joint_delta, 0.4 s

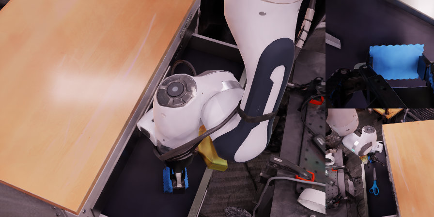R joints 11 34 10 -137 -22 168 19, 417 206 -169, -3 1 -100, -39 92 2, 52. Camera 313 591 713, 19 -53 -83, -94 -34 0

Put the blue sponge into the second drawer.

R540541462527487526524466
